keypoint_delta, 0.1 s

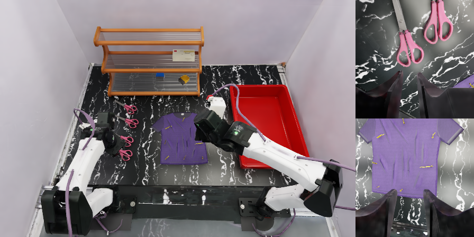R 93 745 383, -17 70 69, 98 18 6, 38. L -259 861 360, -14 94 31, 63 -16 76, 21. Camera 947, -1 86 51, 100 1 0

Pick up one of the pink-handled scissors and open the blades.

R490503504499501497486502497 L497519503498498502506498508
